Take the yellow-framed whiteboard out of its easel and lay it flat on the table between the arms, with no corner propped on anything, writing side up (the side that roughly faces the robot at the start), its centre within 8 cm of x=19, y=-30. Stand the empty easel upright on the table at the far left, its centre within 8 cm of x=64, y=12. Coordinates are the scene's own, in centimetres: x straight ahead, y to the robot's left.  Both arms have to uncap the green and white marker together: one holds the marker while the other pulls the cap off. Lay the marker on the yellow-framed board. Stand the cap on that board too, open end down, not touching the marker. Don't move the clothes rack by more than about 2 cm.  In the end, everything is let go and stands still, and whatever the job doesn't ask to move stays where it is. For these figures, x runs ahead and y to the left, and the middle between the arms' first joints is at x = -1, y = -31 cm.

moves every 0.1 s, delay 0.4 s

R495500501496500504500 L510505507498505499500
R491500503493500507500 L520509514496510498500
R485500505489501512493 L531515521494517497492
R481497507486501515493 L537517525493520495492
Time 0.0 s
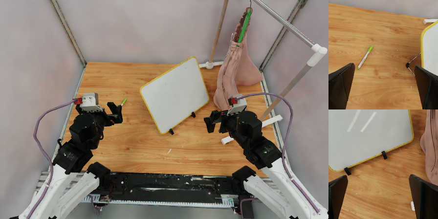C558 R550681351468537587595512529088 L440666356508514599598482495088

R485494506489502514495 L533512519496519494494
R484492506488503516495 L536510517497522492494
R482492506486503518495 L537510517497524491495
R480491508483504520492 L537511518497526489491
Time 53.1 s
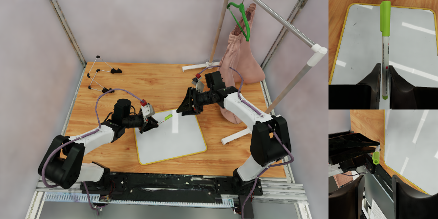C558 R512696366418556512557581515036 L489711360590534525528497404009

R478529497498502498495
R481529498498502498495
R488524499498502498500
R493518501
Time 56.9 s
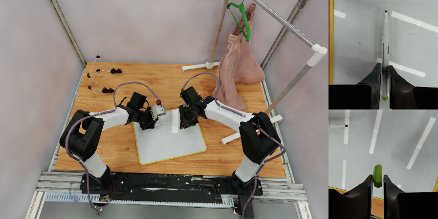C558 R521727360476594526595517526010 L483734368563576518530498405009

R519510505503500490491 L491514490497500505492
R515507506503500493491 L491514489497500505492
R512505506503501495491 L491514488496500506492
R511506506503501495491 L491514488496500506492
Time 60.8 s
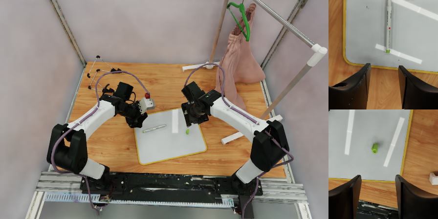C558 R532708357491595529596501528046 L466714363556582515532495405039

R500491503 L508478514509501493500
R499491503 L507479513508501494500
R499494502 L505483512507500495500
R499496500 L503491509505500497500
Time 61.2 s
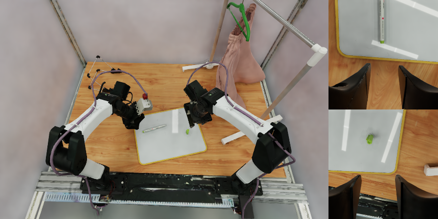C558 R533707355493596527596499529046 L465714361555583511530493405039

R499498499 L501498505
R500498500 L500502502
L500502501
L499503500
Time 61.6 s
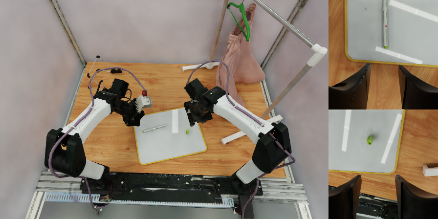C558 R533706356492596528596500529046 L467708364560578516529497404039

L499503499
L499503499
L499503498
L499503498
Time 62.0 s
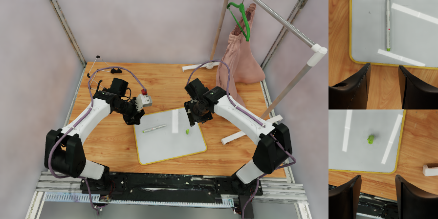C558 R533705356491596528596501530046 L467707365561578517529499404039

L499503498
L499503498
L499503498
L499503498
L499503499
L499503499
L499503499
L499502499
L499502499
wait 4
R501492503505503500500
R503484506509506500500
R506472511515510500500
R507462514520513500500
R508456518523515500505
R507454520525516500505
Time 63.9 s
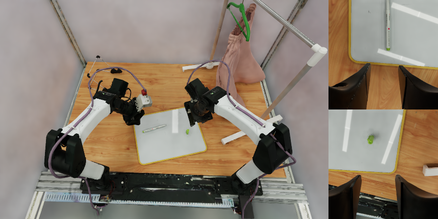C558 R533705356491595529596500529046 L467708364560578517529498404039

R508454520525517500507
R510455521525518500500
R510454521525519500500
R510452522526519500500
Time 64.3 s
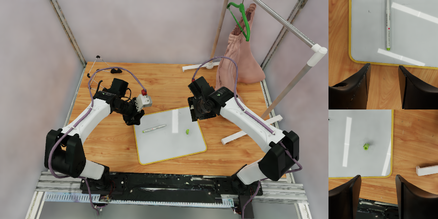C558 R536692360495587549598495517050 L467708364560578517529498404039

R510451522527519501500
R511451521527519501500
R512450521528519501506
R512448521528519501506
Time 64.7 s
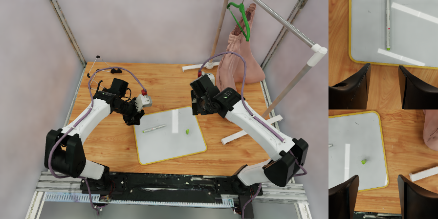C558 R538681364504575566600492503053 L467708364560578517529498404039

R514446524528519501506
R516446526527519501500
R521445534526519500500
R524446540525518498500
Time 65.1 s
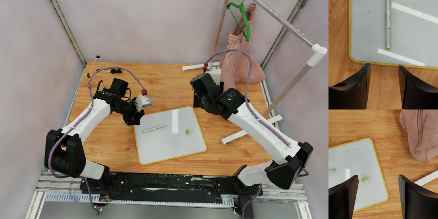C558 R541671368513561578599492490058 L467708364560578517529498404039

R527448548522517496500
R530451554520516494500
R529452555518514493500
R527452554518513492500
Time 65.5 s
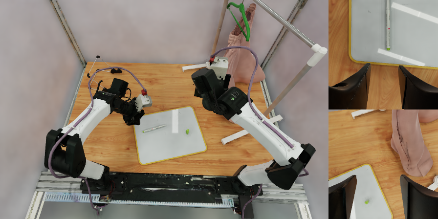C558 R546655377525540588596498473060 L467708364560578517529498404039

R523455548517511493500
R520459542515510494500
R513471527511507496500
R506481515507505497500
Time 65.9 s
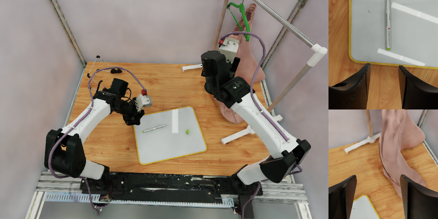C558 R555642393539524589592498460060 L467708364560578517529498404039

R502490506505503498500
R500494504503502499500
R499496503502502500500
R499498503
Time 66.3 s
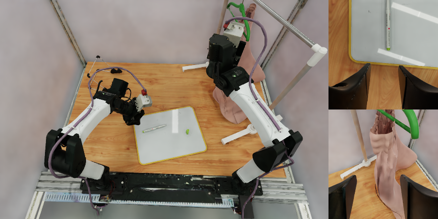C558 R560635401545515588589498455060 L467708364560578517529498404039

R499499503
R499500502
hold
hold
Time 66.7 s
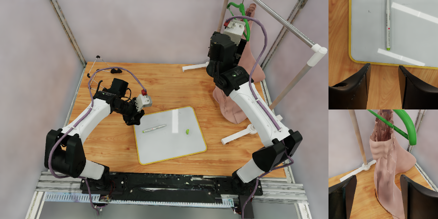C558 R560634401546513588589498454060 L467708364560578517529498404039

hold
hold
R502508500500500500506
R505516500500500500506
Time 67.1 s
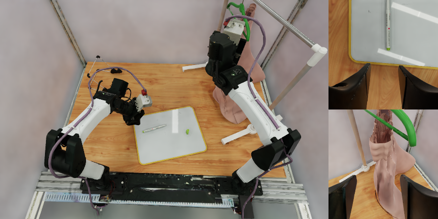C558 R560634402547513587588498453060 L467708364560578517529498404039

R509524503500500500508
R513528504
R516518509
R515509512503498502500
R509501510503497502500
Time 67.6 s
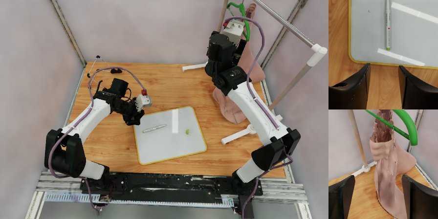C558 R560638403547513587588498453067 L467708364560578517529498404039

R506502511502497501500
R503505511501496500500
R503507512500497500500
R503510513499497500500
